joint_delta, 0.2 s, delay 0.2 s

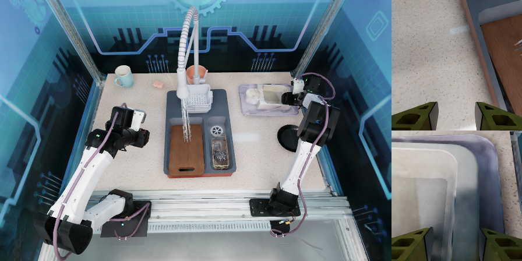R joints -23 133 98 -17 -17 -16, 552 -485 31, 65 5 -76, 1 -100 -6, 40. L joints -16 57 58 -56 0 -2, 248 231 206, 54 -15 -83, -26 -97 0, 34. Camera -166 13 940, 50 0 -86, -1 -100 -1

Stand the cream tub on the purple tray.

R497348433439503526499 L500500500500500500501
